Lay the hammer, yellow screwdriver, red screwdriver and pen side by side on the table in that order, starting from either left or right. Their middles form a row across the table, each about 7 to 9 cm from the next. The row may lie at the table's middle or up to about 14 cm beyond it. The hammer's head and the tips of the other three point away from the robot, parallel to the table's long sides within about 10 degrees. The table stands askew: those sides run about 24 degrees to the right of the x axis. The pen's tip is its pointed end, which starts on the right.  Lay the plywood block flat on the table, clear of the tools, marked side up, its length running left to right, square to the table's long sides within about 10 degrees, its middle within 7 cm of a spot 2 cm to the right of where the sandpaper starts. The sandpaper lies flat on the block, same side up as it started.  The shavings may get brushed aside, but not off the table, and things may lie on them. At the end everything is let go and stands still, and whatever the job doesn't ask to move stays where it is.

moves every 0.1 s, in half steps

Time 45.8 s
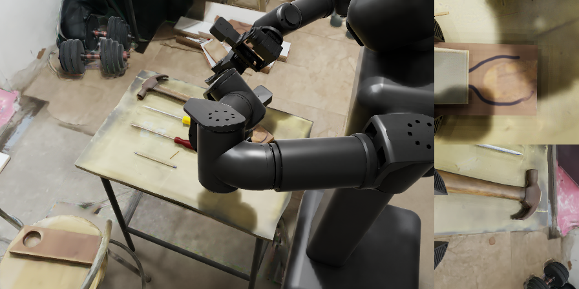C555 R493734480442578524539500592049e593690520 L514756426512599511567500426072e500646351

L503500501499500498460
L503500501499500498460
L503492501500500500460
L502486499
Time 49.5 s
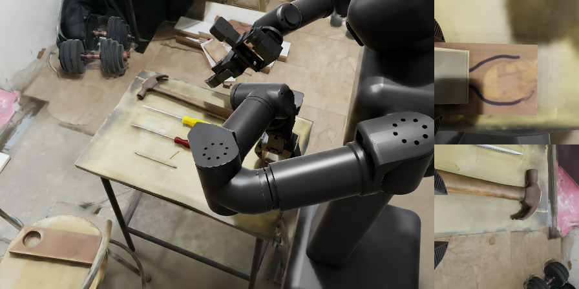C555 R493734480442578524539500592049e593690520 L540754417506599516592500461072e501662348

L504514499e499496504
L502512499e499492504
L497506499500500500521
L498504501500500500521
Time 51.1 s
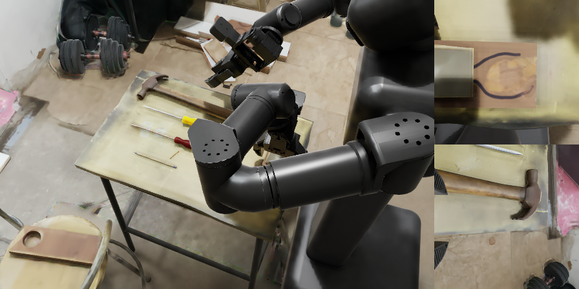C555 R493734480442578524539500592049e593690520 L541751415507599516593499462093e500658347

L489428497
L488418495
L487422500
L487432500
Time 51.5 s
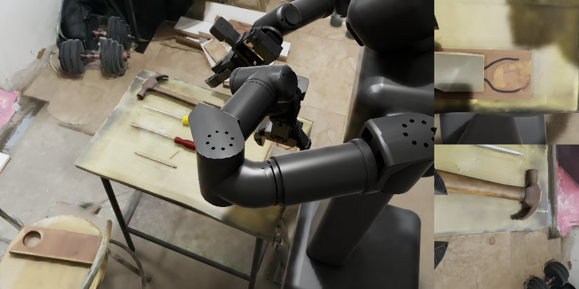C555 R493734480442578524539500592049e593690520 L541736414507598516593499462093e500648345

L489454499
L492468500
L496484499e502474499
L496494501e501482502
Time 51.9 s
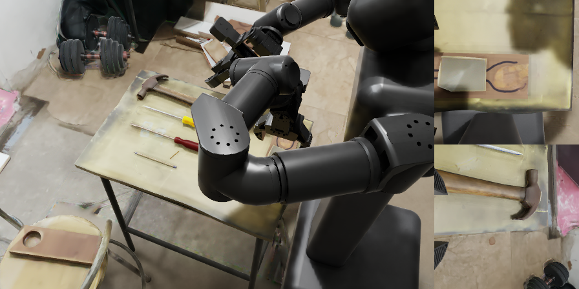C555 R493734480442578524539500592049e593690520 L540731414507598516593500462093e500643344

L494500500
hold
hold
hold
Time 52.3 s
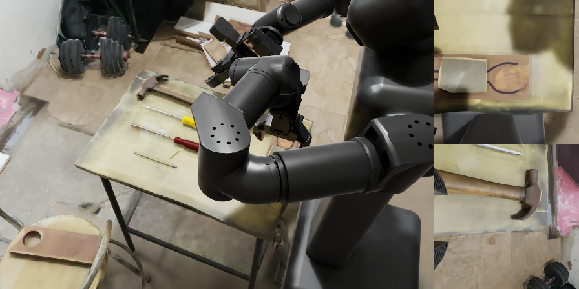C555 R493734480442578524539500592049e593690520 L540731414507598516593500462093e500642344

hold
hold
hold
hold
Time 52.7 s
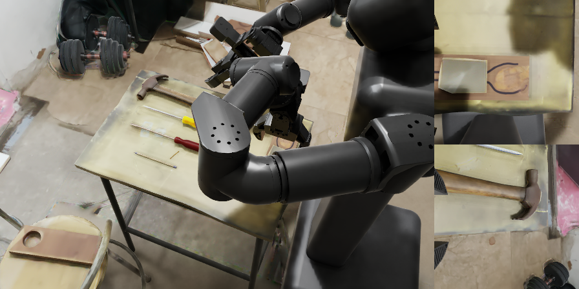C555 R493734480442578524539500592049e593690520 L539731414506598516593500462093e500642344

hold
hold
hold
hold
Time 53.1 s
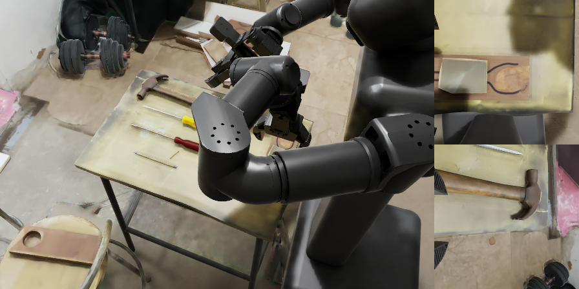C555 R493734480442578524539500592049e593690520 L539731414506598516593500462093e500642344

done
